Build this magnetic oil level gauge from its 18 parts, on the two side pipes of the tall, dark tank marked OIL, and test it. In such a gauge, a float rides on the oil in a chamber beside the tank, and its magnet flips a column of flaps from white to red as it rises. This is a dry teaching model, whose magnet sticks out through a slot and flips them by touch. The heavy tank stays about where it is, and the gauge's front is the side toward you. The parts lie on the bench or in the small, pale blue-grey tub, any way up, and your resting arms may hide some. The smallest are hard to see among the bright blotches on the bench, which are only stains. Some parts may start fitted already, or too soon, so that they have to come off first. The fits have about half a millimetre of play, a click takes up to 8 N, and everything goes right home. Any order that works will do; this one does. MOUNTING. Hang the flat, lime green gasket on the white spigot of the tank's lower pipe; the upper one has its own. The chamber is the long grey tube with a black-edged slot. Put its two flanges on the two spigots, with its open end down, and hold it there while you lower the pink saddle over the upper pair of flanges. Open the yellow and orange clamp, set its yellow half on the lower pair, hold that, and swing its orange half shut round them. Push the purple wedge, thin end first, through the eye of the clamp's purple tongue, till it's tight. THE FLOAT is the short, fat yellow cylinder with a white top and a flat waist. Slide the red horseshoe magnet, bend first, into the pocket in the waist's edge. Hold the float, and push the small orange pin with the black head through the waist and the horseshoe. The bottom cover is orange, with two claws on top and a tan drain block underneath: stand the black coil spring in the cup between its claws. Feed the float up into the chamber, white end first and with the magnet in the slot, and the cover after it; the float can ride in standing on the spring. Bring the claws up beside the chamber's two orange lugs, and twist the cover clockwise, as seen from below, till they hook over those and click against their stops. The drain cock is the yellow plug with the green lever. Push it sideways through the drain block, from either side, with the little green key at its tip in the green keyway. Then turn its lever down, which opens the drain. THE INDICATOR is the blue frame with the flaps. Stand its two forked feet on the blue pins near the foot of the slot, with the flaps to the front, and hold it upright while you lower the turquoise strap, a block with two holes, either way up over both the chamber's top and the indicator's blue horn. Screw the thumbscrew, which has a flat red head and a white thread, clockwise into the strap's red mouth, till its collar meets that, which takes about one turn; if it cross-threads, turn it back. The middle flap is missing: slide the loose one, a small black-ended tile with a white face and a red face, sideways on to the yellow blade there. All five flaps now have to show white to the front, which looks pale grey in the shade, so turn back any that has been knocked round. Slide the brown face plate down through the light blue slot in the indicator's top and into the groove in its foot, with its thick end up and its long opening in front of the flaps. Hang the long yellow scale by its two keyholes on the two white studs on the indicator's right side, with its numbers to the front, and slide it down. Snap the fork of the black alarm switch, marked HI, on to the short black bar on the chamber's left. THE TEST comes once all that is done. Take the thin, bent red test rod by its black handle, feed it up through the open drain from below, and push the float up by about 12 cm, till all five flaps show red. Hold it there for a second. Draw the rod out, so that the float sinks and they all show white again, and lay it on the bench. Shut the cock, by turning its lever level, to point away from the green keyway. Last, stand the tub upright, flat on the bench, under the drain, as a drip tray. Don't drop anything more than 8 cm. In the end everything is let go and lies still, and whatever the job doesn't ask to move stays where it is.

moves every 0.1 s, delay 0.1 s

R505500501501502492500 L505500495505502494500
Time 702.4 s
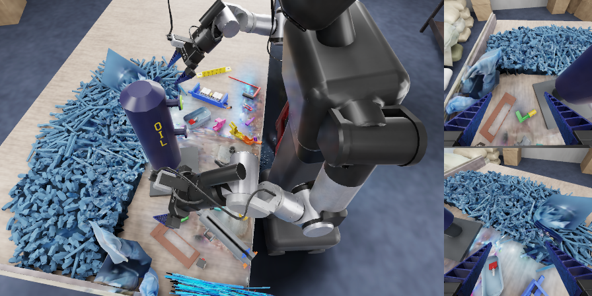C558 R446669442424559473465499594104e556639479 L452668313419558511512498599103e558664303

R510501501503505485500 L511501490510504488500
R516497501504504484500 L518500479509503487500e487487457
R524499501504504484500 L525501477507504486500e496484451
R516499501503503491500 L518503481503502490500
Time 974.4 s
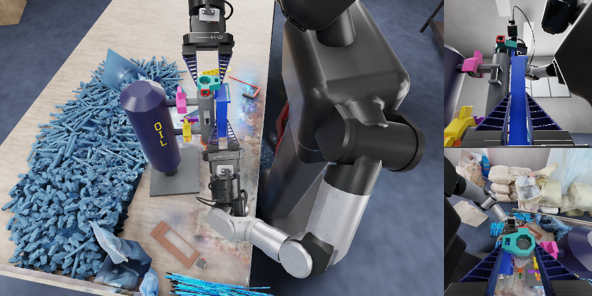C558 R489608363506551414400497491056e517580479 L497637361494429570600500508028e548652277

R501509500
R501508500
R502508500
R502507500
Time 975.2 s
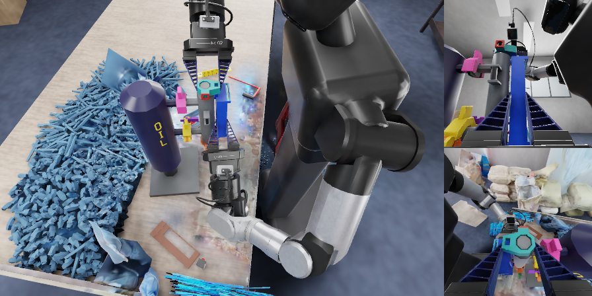C558 R489612363506550414400497492056e517581480 L497637361494429570600500508028e548652277

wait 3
R500502500
R500505500
R500507500
R500506500
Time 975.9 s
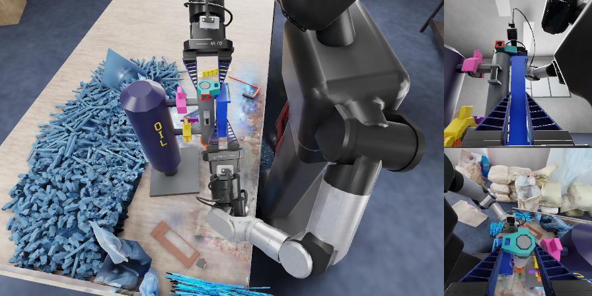C558 R489612363506550414400497491056e517581480 L497637361494429570600500508028e548652277

R500500500
hold
hold
hold
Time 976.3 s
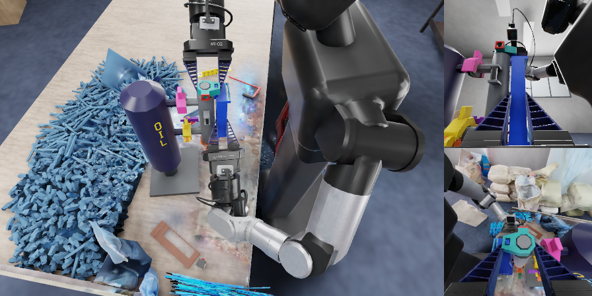C558 R489612363506550414400496491056e517581480 L497637361494429570600500508028e548652277

hold
R500502500
R500503500
R500504500
R500505500
R500506500
R500507500
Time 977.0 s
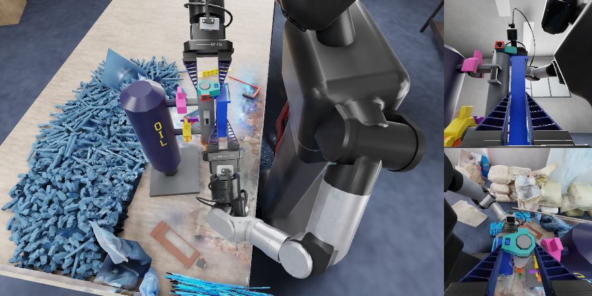C558 R489612363506550414400497492056e517581480 L497637361494429570600500509028e548652277

R500506500
R500505500
R500504500
R500503500
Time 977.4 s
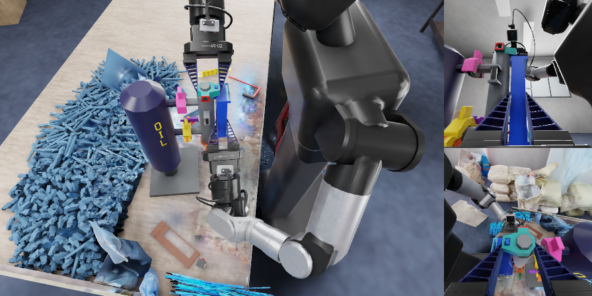C558 R489613363505550414400497492056e517581480 L497637361494429571600500509028e548652277

R500503500
R500503500
R500503500
R500503500
R500503500 L500499500
R501502500 L500498500
R501502500500500500514 L501498500500500500514
R500502500500500500510 L502498500500500500507
R500502500500500500508 L502498500501500500505
L502497499
